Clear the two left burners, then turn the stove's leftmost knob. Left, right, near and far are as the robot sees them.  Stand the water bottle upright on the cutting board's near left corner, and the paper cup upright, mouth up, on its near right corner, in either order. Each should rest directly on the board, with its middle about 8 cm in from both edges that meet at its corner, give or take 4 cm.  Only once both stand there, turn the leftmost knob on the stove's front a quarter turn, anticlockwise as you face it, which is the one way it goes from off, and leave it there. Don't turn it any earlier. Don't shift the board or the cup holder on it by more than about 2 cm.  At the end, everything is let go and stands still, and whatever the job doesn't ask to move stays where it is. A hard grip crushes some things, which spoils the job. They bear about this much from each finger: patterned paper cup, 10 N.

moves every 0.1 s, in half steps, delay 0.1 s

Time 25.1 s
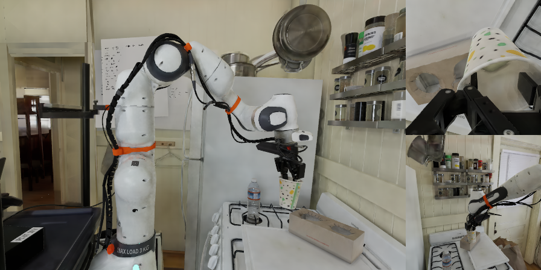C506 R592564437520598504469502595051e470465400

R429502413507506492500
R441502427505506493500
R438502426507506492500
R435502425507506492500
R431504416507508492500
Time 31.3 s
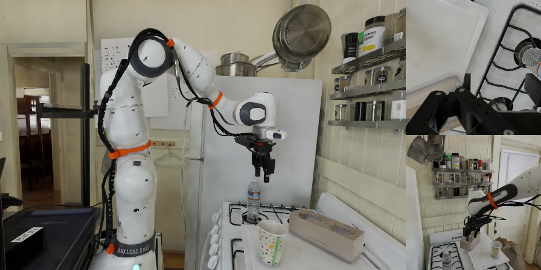C506 R567563451506600505477496597065e459463399

R512496568491506509500
R513496570490506507500
R514496580488506508500
R513496561490506507500
R513500565491506505500
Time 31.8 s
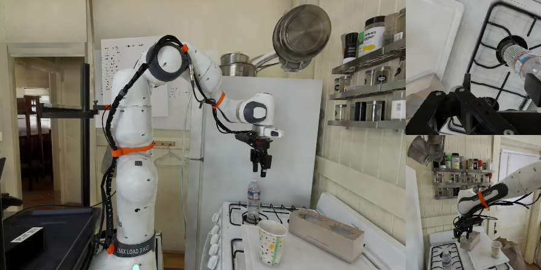C506 R568563466502600504477497597065e467465404

R515502569491508505500
R514502576490508503500
R512502563492506502500
R512502554492506502500
R512502546492506502500
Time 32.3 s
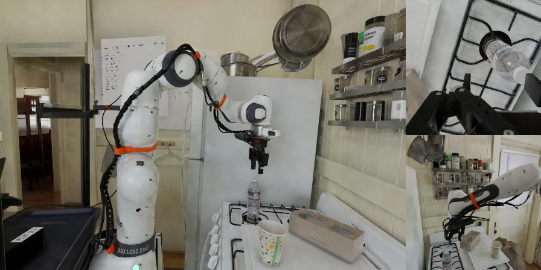C506 R569564480501600503477497597065e475467409

R511502539492506502500
R509500536492506502500
R508500529492508502500
R507498523492508502500
R505498520492506502500
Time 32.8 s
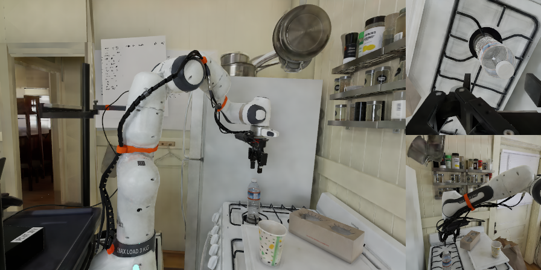C506 R571565487500600503477497597065e480469412

R505498518493506499500
R504498516493506499500
R504498516493506499500
R503498510493506499500
R504496504493508499500
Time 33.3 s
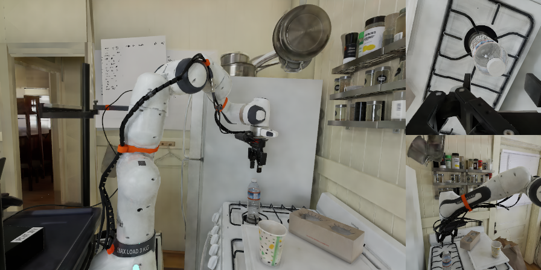C506 R571565491500600503477497597065e482470414

R504496500494508501500
R504496498494506501500
R501496497494506501500
R500496496494506501500
R501496497494506501500
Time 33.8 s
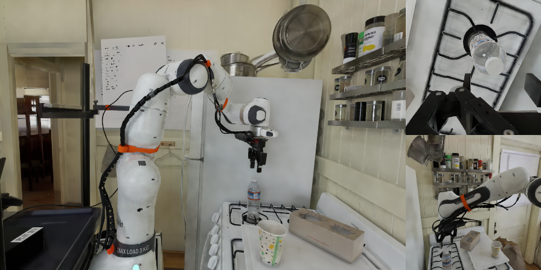C506 R571565491500600502478498598065e482470414

R501496497
hold
hold
hold
hold
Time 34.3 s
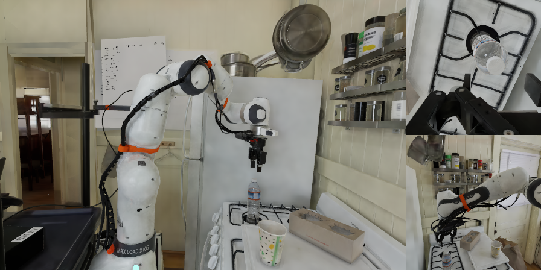C506 R572565491500600500481500598065e483471415

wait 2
R500522504
R501546506
R502560508
R503566510
R503560510
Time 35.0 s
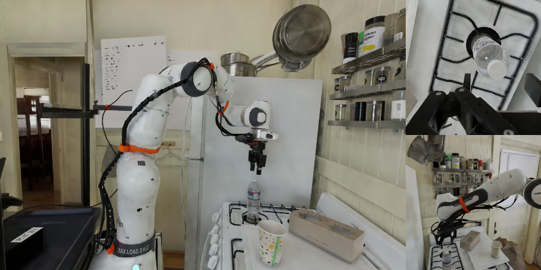C506 R571569491498600499480501598065e485472415

R501554506
R500538504
R499526503
R499514503502500495460
R499506503502500495460
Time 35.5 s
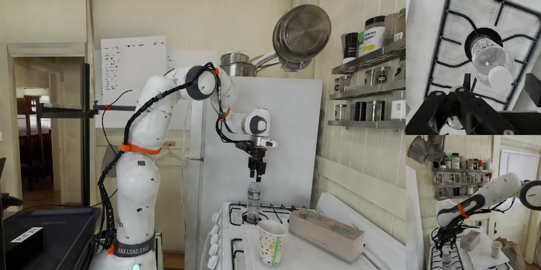C506 R572577492498600499480501598064e488474417

R499504503502500495460
R499504503502500495460
R499504503504500494460
R496504502503500496464
R496502497501500497473
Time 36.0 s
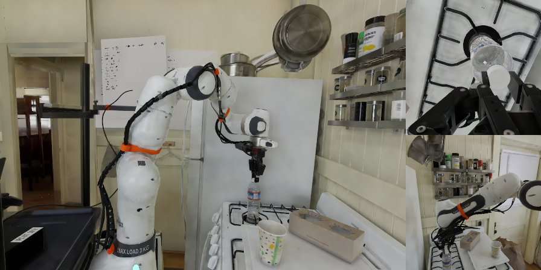C506 R572578493499600500480500598027e488474417

R496502496502500499474
R497502495500500500474
R497502495500500500474
R498502496
hold
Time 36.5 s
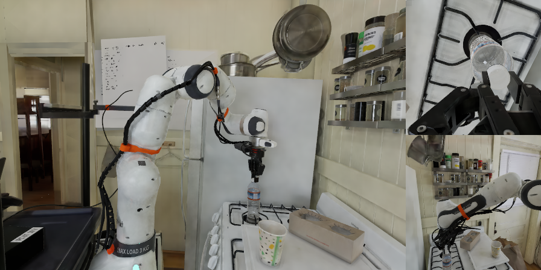C506 R572578493500600500480500598027e487473417

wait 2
R499488498
R500472500
R498446501
R498420501
R499386503
R500360504
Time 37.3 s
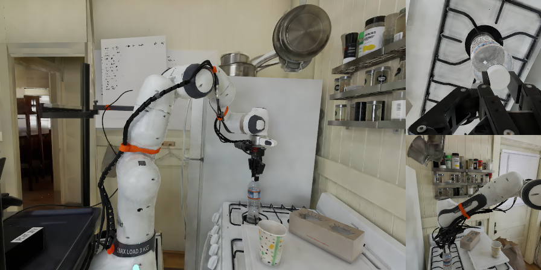C506 R572575492501600499481501598027e486472416

R498384505
R498418505
R498452505
R499472507
R500478509
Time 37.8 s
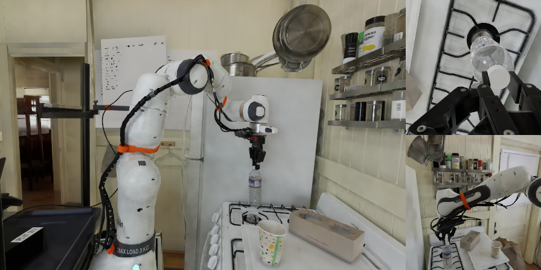C506 R572562491502600499481501598026e482470414

R503478510
R505484509
R504492507
R503500505
R502504504
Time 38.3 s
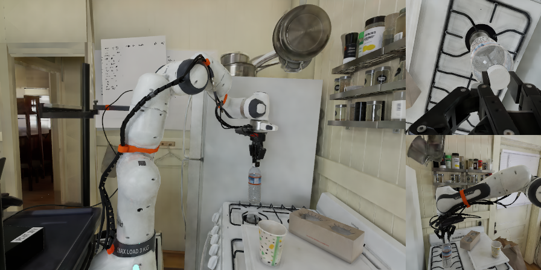C506 R572558492500600500480500598026e482470414

R501506502
hold
hold
hold
hold
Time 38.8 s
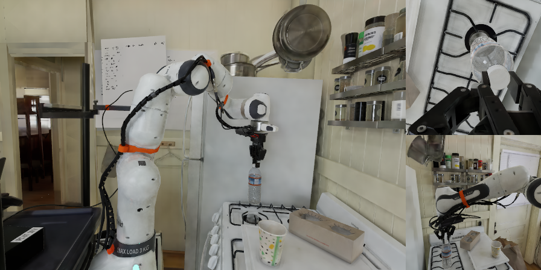C506 R572559493500600500480500598026e483471414

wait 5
R497498468500502500490
R495498437500506500490
R492496410500508500490
R489496416
R483496410
R480498407501506497490
R480500398501506497490
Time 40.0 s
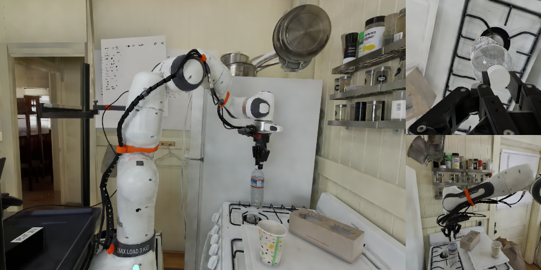C506 R572558481498600499484501599026e479468410

R483500417503506496490
R484500416503506496490
R484502412504506494490
R484502403502508495490
R486502420503506496490
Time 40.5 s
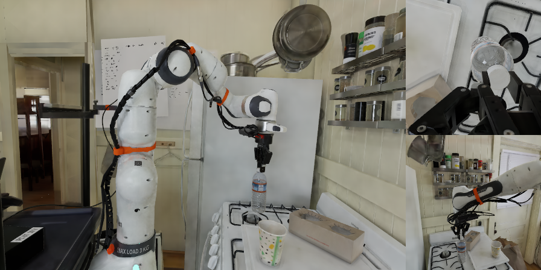C506 R570558465498600499487501599026e471465405

R485500418503506496490
R486500415504506496490
R487502403504506496490
R489502420504506496490
R488500419504506494490
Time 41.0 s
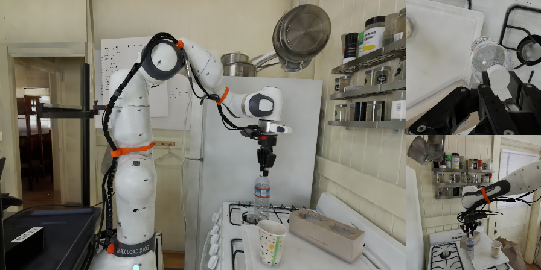C506 R569558450498600499492501600026e464464401

R487500417502506495490
R485502413502506495490
R487502426503506496490
R489510434502504495490
R491518446502504495490
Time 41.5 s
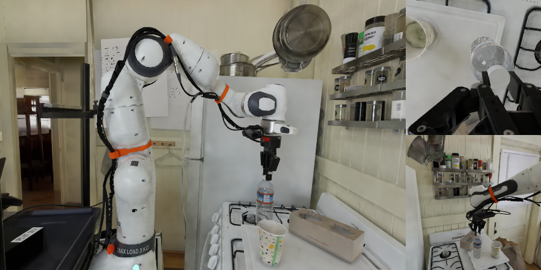C506 R568558436498600499496501600026e459463398

R492522453502502495490
R494522461
R496522471
R498522479
R499522485
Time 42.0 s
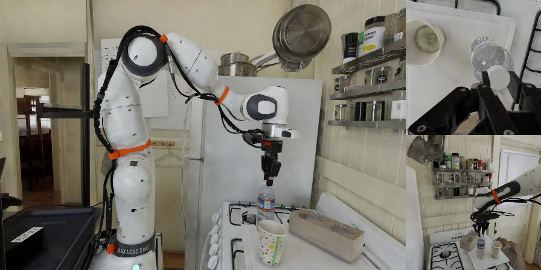C506 R566561429498600499497500600026e457463397

R500522487
R500522487
R502524486
R503520487
R503514487500500496539
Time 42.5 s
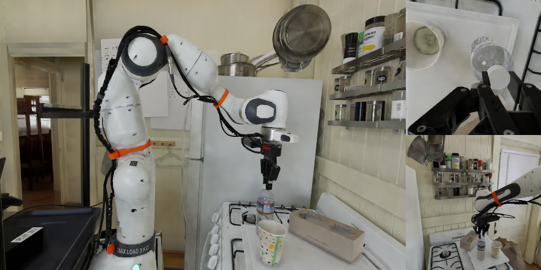C506 R566564429498600500497500600026e457463397

R505510488500500496539
R505506488500500496539
R504508489501500497532
R503508487501500497523
R501510488499500498515
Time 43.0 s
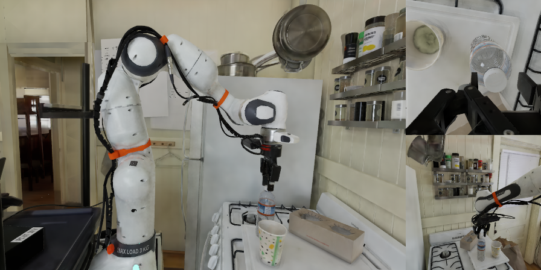C506 R566565429499600500497500600055e456463397

R498508492499500498506
R497506495
R496502497
hold
hold
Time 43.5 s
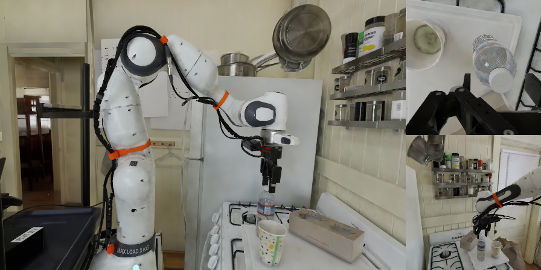C506 R566566427500600500497500600066e456463396

hold
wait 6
R496470502501502497500
R491440500500502496500
R480418514500504491500
R472406528499506489500
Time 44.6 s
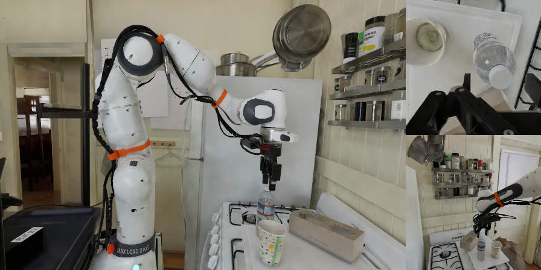C506 R566562427503600500497500600066e454463396

R465426556499506489500
R462454575497508490500
R459478588496508493500
R468496565496506497500
R474506565498506496500
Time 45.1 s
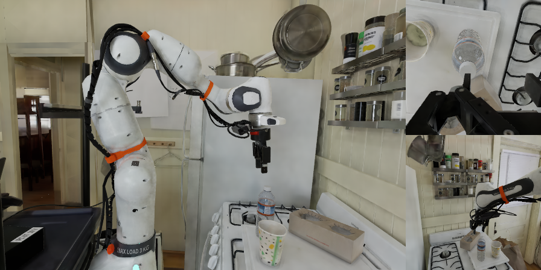C506 R561551439511599501498500600066e445464395

R479510569499508494500
R479514582500508491500
R482512567498508492500
R485520568498508492500
R488530569500508491500
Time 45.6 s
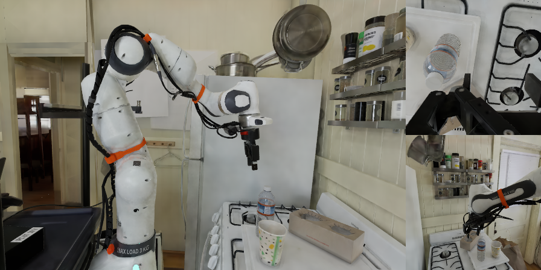C506 R557552452515599500499500600066e443464396

R489538580500508491500
R490536565499506494500
R493542566499506494477
R495548570501508493477
R495556579500508491479
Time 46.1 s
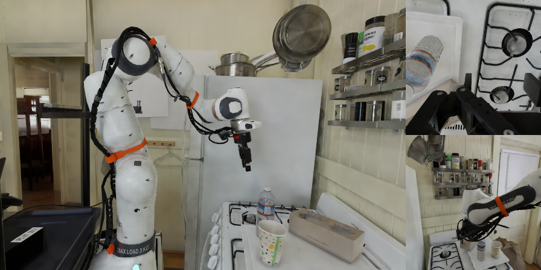C506 R554558464521598499501501600059e445464398

R495548565499508494488
R494550568500506496500
R496550572502508495500
R495556579501508493500
R495546565502506495500
